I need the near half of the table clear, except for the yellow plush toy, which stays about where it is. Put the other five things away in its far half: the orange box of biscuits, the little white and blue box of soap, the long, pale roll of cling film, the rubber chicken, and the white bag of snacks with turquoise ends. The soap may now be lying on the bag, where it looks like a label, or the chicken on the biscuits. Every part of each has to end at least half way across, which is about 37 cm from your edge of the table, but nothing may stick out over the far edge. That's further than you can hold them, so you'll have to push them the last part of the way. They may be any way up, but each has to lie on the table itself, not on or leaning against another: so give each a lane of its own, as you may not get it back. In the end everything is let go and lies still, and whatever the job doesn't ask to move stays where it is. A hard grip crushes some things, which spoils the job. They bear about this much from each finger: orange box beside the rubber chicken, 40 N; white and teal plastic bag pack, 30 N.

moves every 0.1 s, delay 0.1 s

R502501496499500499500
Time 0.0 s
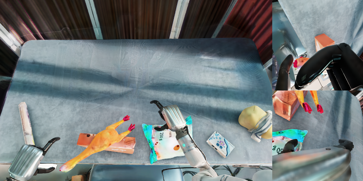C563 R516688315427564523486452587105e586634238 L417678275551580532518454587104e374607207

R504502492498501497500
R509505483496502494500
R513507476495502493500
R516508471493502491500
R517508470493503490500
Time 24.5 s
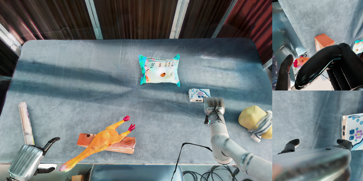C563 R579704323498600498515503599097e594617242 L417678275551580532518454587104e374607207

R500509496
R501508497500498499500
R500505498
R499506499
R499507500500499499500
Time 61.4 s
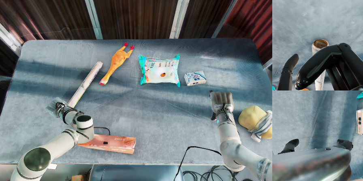C563 R580686323501600508511492599100e599606239 L410706334518593533411501546087e427619258

L496488488501514500513
L492493477500517500509
L493497472501518499505
L493503468500518500500
L494503469500519500500
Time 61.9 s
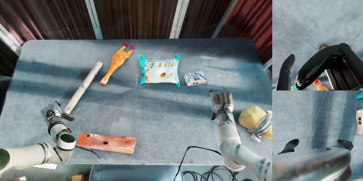C563 R580686323501600508511492599100e599606239 L408703322529592528428501569097e409609255

L496503481500512500500
L496504483500510500500
L500504483500512499500
L496506479499512499500
L498506487500511499500
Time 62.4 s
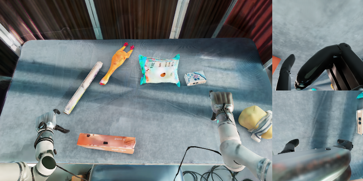C563 R580686323501600508511492599100e599606239 L407705312536591521445502583098e397607249

L499509492500509500500
L499509494500508500500
L500508495500506500500
L500507495499505500500
L501507498500504499500
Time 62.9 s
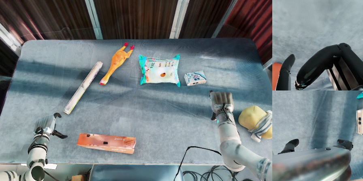C563 R580686323501600508511492599100e599606239 L406709309538591517456502590098e393608245

L501508499500505499500
L500508499499505500500
L501506499
L502503499
L502501499
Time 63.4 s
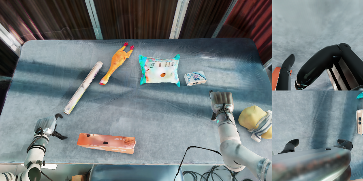C563 R580686323501600508511492599100e599606239 L406711309540591515461503592098e392610244

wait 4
L502501503
L503501505
L507500513
L510500520
L514499527502500500500
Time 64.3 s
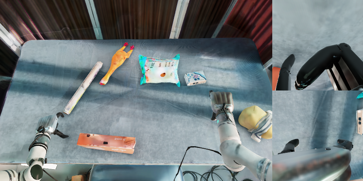C563 R580686323501600508511492599100e599606239 L408712313539591514461503592098e395610246

L515500529
L516500530
L514500527
L511500519501501500500
L509500515
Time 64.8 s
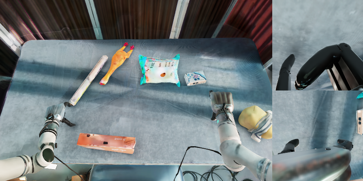C563 R580686323501600508511492599100e599606239 L414712326539591516461501592098e402613251

L507501514
L507500514
L506500510
L506500508
L505500506
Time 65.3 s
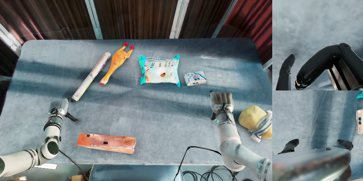C563 R580686323501600508511492599100e599606239 L416712332539591516461500592098e406614253

L505500506
L505500507
L505500508
L504499506
L503500503
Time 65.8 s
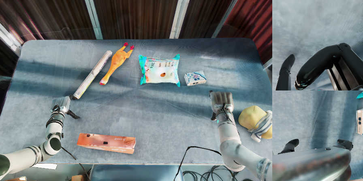C563 R580686323501600508511492599100e599606239 L417712335539591516461500592098e408615254

L502500501
hold
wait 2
L504500505
L506500508
L512500516501501500500
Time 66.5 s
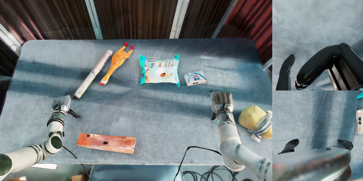C563 R580686323501600508511492599100e599606239 L419712337539591516461500592098e410616254

L515500523
L519500525
L517501522500501499500
L513501515
L510501512
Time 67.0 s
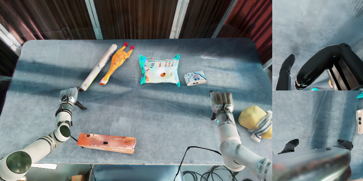C563 R580686323501600508511492599100e599606239 L425712348539591516463499593098e419621256

L509501512500501500500
L509501511
L507501508
L507501506
L505501504
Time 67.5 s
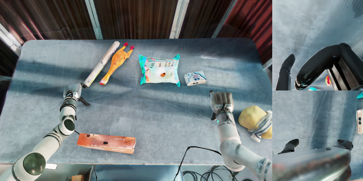C563 R580686323501600508511492599100e599606239 L429712353539591516463499593098e426626256

L505501504
L504500505
L505500506
L504501504
L505502500
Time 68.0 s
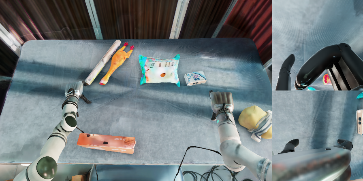C563 R580686323501600508511492599100e599606239 L430712355539591516463499593098e432630254

L503502499
hold
hold
hold
hold
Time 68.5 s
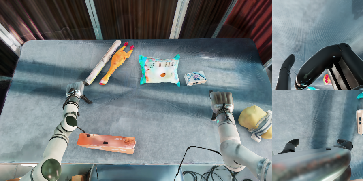C563 R580686323501600508511492599100e599606239 L431712355539591516464499593098e431630254

L498496498500501500500
L496493495500502500500
L488484488501505503500
L486478485501505503500
L495478479500506503500
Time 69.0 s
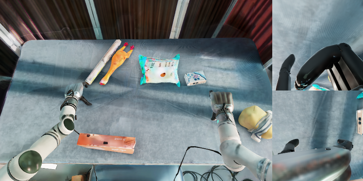C563 R580686323501600508511492599100e599606239 L431708349540591513469501595098e421618257

L502479477501506502500
L508481474501507502500
L509481475501507502500
L511481476500506502500
L511483474500506502500
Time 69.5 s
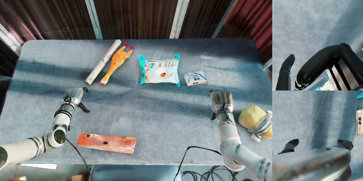C563 R580686323501600508511492599100e599606239 L436699336540592508481500598098e410603257

L511483474500507502500
L510483473500507502500
L509484472501506502500
L509486471501506501500
L507488470500507501500
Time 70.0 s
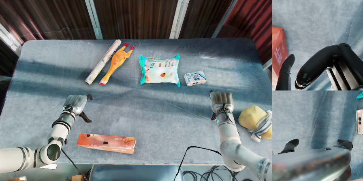C563 R580686323501600508511492599100e599606239 L443691321539592503493500600098e406594256

L506488470500507502500
L507488470500506502500
L508488469500506501500
L507488470501506501500
L507489471501506502500
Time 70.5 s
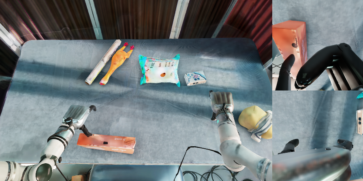C563 R580686323501600508511492599100e599606239 L448686305537593498505500600098e402588253

L504493482500504501500
L503494485500503501500
L502494484501503501500
L505495482500504501500
L501496489
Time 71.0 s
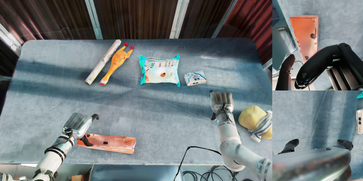C563 R580686323501600508511492599100e599606239 L451682295535593495513500599098e400587251

L501499491500502501500
L501502492501503501500
L501504492500503500500
L501504492500502500500
L500503494
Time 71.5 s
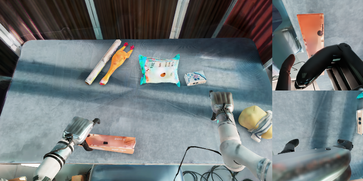C563 R580686323501600508511492599100e599606239 L452683292534594495517500599098e399587251

L500505496500502500500
L499507498e502502502
L499507499499501501500e503503503
L499504499
hold
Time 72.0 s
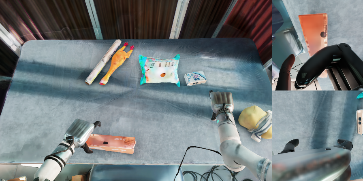C563 R580686323501600508511492599100e599606239 L452685291534594493519500598098e399589251

hold
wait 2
L500504500
L500507500
L500514500
L499519500
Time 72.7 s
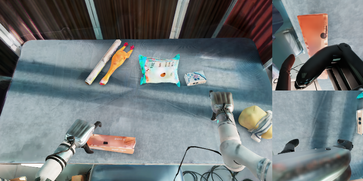C563 R580686323501600508511492599100e599606239 L453688291534594493519500598098e399592251

L499521499
L499519499
L500514500
L500509499
L500504500500501500460
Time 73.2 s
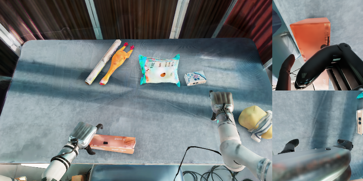C563 R580686323501600508511492599100e599606239 L453696291534594493519500598098e399599252

L499502500500501500460
L499501500500500500460
L498500500500499500460
L498500500500500500460
L499500500500500500460
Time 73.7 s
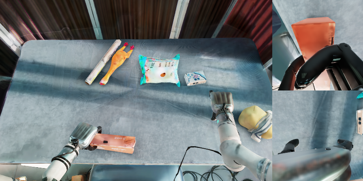C563 R580686323501600508511492599100e599606239 L453697291534594493520500598048e399599252

L499500500500500500460
L499500500500500500460
L499492500
L499485500
L501480501
L502480502
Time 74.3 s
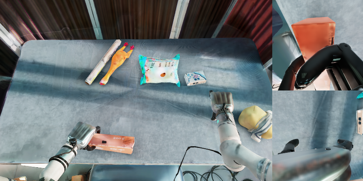C563 R580686323501600508511492599100e599606239 L452693290533594492520501598048e399596251

L502487502
L502494502
L502498501
L502498501
L502498501
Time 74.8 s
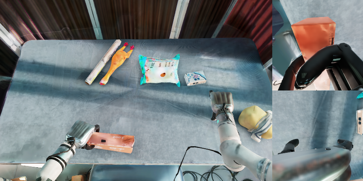C563 R580686323501600508511492599100e599606239 L452690290533594492520501598048e399593251

L502498501
L502498501
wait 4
L497500502501497500490
L494500505500495500490
L486501509499489500490
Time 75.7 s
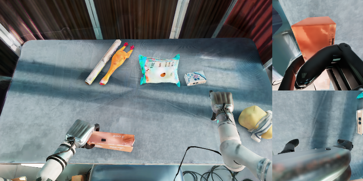C563 R580686323501600508511492599100e599606239 L451689291534594494517500599048e399593251

L480502513500485500490
L476501517500482500490
L474502517500481500490
L473501519500480500490
L474501518500480500490
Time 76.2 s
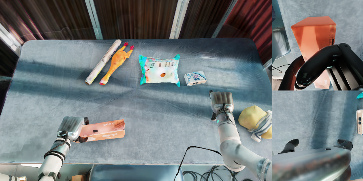C563 R580686323501600508511492599100e599606239 L439689300534594505486500599048e401595253

L475501518500480500490
L474502518500480500490
L474502518499480500490
L474501518500480500490
L475501518500481499490
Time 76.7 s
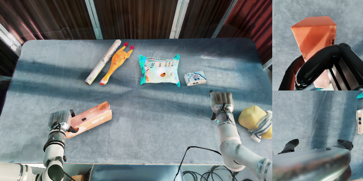C563 R580686323501600508511492599100e599606239 L426689310530594516453500588048e404597255

L474502517500481499490
L475501517499480500490
L476502517499480500490
L476501517500480499490
L474502516500481499490
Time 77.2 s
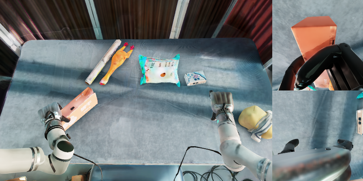C563 R580686323501600508511492599100e599606239 L413689319523594525425500567048e409599257

L476502517500481499490
L478502516500482500490
L488502510500488499490
L491505507500489499490
L490507507499487499490
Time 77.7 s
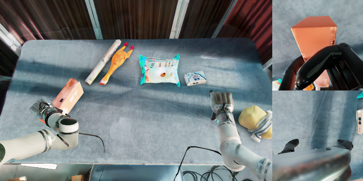C563 R580686323501600508511492599100e599606239 L403690326515594531410500544048e416604260

L491507507500488499490
L496509504500490499490
L499510501500491500490
L501509500500492500490
L500509500500493500490
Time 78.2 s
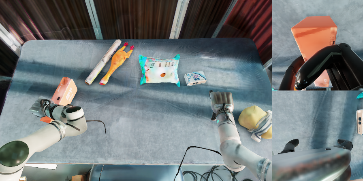C563 R580686323501600508511492599100e599606239 L400693328510594533404500527048e425611261

L500506500500495500490
L501507499500495499490
L501508499500494499490
L501506499500496500540
L502504499500499500540
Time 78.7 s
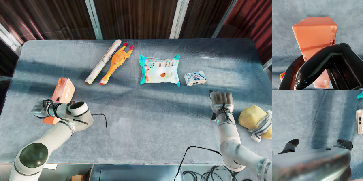C563 R580686323501600508511492599100e599606239 L400696328506594534402500518048e433616261

L501502500499500500540
L501502500499500499526
L502502500500500499517
L502503499500501499508
hold
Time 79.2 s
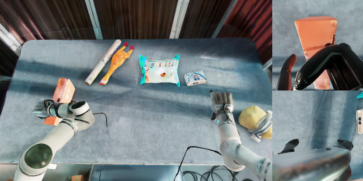C563 R580686323501600508511492599100e599606239 L401696328507594534402501518094e434617260

L498500500
hold
hold
hold
hold
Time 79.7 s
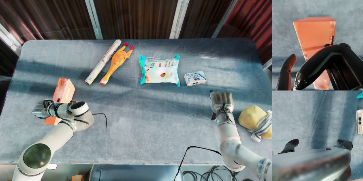C563 R580686323501600508511492599100e599606239 L400696328507594533402501519094e433616260

hold
L500494500
L500487500
L498485499499502501500
L498487499499504501500
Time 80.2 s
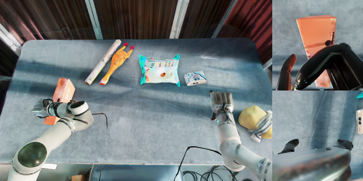C563 R580686323501600508511492599100e599606239 L400693328508594533402501520094e429612261

L497485493497510501506
L496481486495515501506
L492482477495517502506
L493486472496518503500
L493491467495519503500
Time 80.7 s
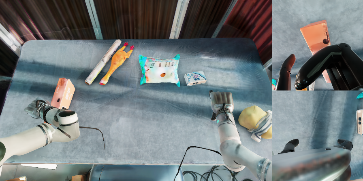C563 R580686323501600508511492599100e599606239 L400686320513596523411502545097e412599258

L493492467495519503500
L493496467495519504500
L495498467495519504500
L495501467496519504500
L495503468496519504500
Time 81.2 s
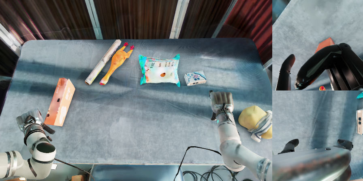C563 R580686323501600508511492599100e599606239 L398684303513599510431501573098e398590250

L496508468496519504500
L496510470497519504500
L497515474497519505500
L498517482497517505500
L500513490498512503500
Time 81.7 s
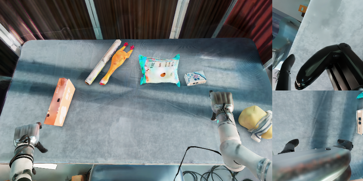C563 R580686323501600508511492599100e599606239 L396690289506600501458502591098e390590243

L500513495499509502500e492510492
L500513499500508502500e494511494
L501514498499507502500
L501511499499507502500
L500509500499506501500
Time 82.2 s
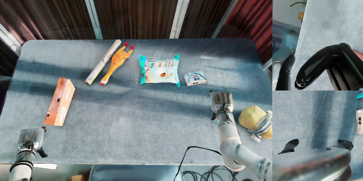C563 R580686323501600508511492599100e599606239 L396696288503600499472502596098e387594240

L500506500499503501500
L501506500500503501500
L501507500500504501500
L500508500500504501500
L500506500
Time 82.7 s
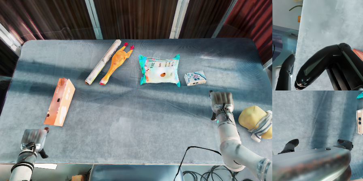C563 R580686323501600508511492599100e599606239 L395700288501600498478502598098e387596240

L501503499
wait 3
L500500503
L500500506
L500500514
L502500521
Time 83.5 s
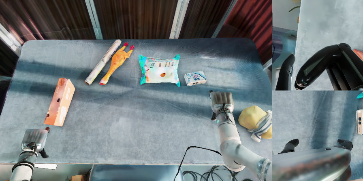C563 R580686323501600508511492599100e599606239 L395701290500600497479503598098e388597241

L504499529
L505500532501501500500
L505499535
L505500535502500500500
L506500536
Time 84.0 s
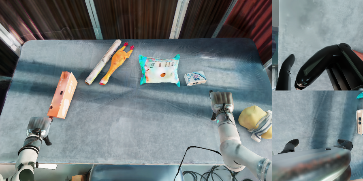C563 R580686323501600508511492599100e599606239 L396701305500600499479501598098e393597246

L506500535
L506500535502500500500
L506500535
L507500534502500500500
L507500535
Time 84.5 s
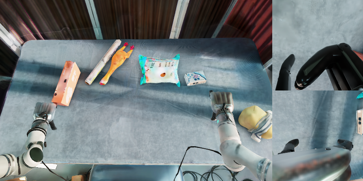C563 R580686323501600508511492599100e599606239 L398701322499600502478498598098e399600252

L507500535502501500500
L507500535
L506501533
L507500534501500499500
L507500533
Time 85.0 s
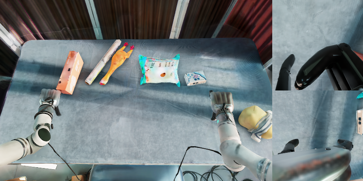C563 R580686323501600508511492599100e599606239 L400701339498600504479496598098e407605256

L507501529
L506501520501500499500
L505501516
L504501515
L504500514
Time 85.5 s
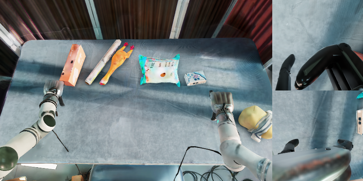C563 R580686323501600508511492599101e599606239 L401702351499600505479495598098e415612258

L503500511
L503500509
L503500507
L503500506
L503500507
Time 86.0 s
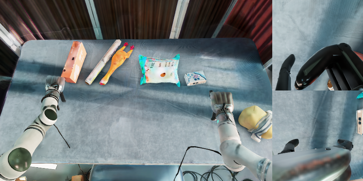C563 R580686323501600508511492599101e599606239 L402702355499600505479495598098e420618258

L503500508
L504500506
L505500503
L503500502
L502500501
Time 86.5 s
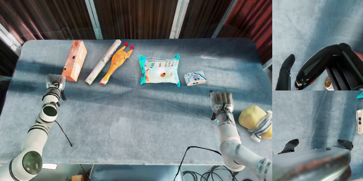C563 R580686323501600508511492599101e599606239 L402702357499600505479495598098e424622257

hold
hold
hold
hold
L500497496
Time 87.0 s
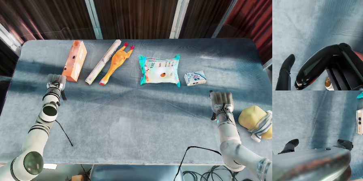C563 R580686323501600508511492599101e599606239 L403702357499600505479495598098e422620257

L499495492
L495486485501502504500
L492482477
L493481472
L492480471502499501500
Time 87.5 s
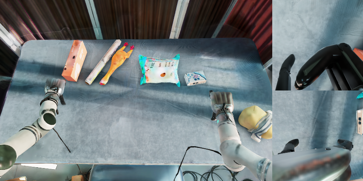C563 R580686323501600508511492599101e599606239 L403698347499600505480495598098e412606258

L497483469
L499484469502499501500
L501485471
L501487474
L501490481
